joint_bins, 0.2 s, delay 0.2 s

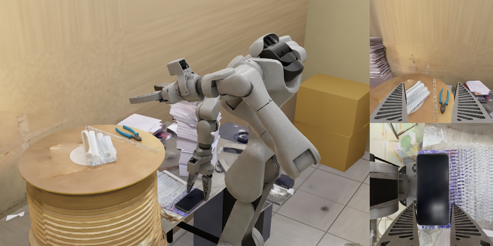R joints -20 -29 -113 -110 60 -63 -10, 303 -32 26, 7 9 -99, 100 1 8, 85. L joints 139 8 -138 -167 -140 63 2, 272 337 638, 95 1 -33, 2 -100 2, 119. Camera -740 1489 1255, 53 -73 -43, -81 -59 0

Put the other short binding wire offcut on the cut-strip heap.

131 126 129 123 133 125 126 204 128 128 128 128 128 128 128 252
